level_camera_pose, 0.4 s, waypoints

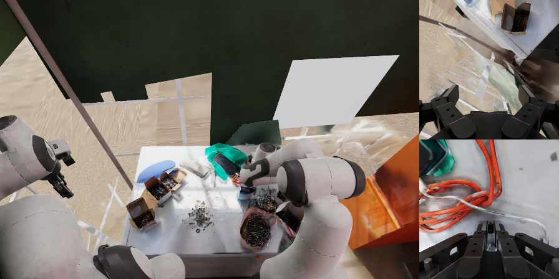R 268 1100 594, 0 100 0, 100 0 6, 9. L -501 731 373, 0 100 0, 66 0 -75, 85. Camera 1120, 1 77 63, 100 -2 0
R567775398500600500600500506009 L375683343500600500566500425085

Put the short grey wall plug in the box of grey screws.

R563756398500600499600500505000
